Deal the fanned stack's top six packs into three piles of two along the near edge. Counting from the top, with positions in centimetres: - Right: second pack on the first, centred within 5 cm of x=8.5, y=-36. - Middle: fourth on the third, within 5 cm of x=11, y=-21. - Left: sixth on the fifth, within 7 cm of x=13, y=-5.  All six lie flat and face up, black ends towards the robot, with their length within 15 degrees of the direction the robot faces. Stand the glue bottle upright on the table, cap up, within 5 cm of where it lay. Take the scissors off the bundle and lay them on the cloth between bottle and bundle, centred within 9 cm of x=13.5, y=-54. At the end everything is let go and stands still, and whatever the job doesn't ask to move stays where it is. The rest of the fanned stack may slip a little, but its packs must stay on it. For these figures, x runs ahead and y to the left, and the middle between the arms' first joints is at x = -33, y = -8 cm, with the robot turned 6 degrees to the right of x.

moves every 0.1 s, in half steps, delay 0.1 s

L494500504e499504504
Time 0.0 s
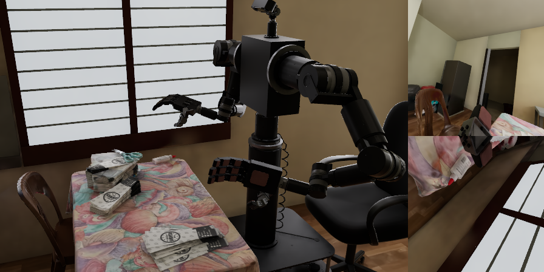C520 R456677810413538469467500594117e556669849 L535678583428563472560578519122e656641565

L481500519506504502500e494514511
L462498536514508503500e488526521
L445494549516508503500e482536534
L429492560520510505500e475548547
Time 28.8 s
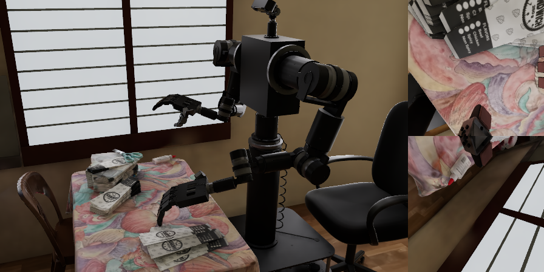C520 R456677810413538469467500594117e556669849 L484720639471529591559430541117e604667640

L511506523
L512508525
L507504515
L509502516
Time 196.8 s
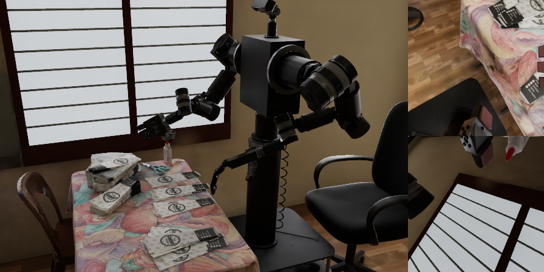C520 R446684793514590542439475575117e510659799 L543709670480572566564458565117e659628685

done
